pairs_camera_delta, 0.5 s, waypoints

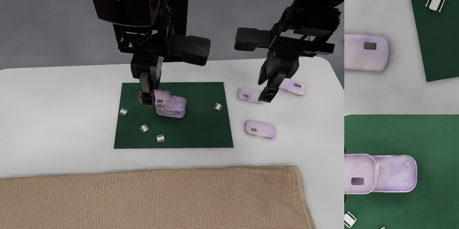R -51 -53 574, 1 47 88, -18 87 -46, 46. L 273 -70 631, 0 47 88, 20 -87 46, 60. Camera 559, -1 -47 -88

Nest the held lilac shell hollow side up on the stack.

R: position x=+27 y=+6 z=+1 rotation rx=-0.1 ry=+0.0 rz=-0.1 grip=-10 | L: position x=+0 y=+0 z=+1 rotation rx=-0.1 ry=+0.0 rz=-0.1 grip=+1
